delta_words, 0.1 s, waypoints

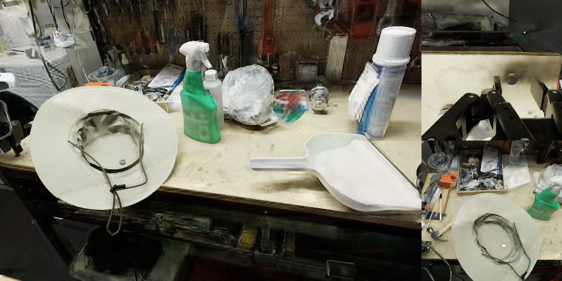R -598 402 614, 0 100 1, -96 -1 27, 40. Camera 430, -5 57 82, 100 9 0

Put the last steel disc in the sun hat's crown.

R right 1 down 17 tipaway 0 close 1
